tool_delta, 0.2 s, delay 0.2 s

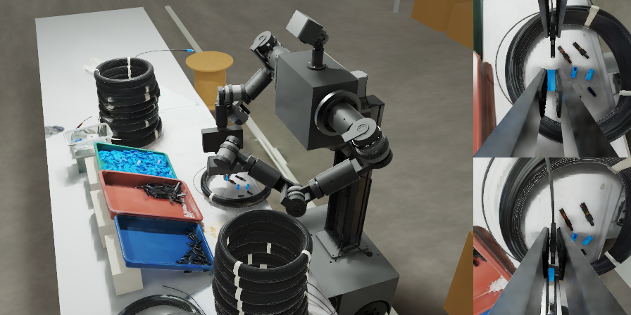R -53 1189 1682, 2 99 -12, 98 0 19, 8. L -40 1184 1602, -10 85 52, 98 1 18, 8. Camera 1274, 0 56 83, 100 0 0

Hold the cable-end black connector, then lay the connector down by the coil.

R500500500500500500492 L506503506500501500492
